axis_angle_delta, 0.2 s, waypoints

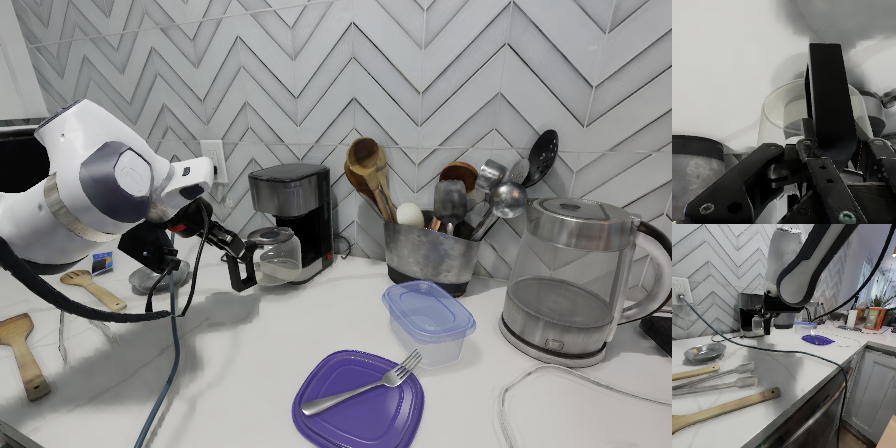R 630 53 126, 61 -9 -79, 13 99 -1, 27. Camera 245 -421 405, 78 51 -36, 53 -85 -3

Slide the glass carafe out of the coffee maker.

position: -3.9 -2.0 0.9; rotation: 0.19 -0.97 0.14 2.1; gripper: 0.0
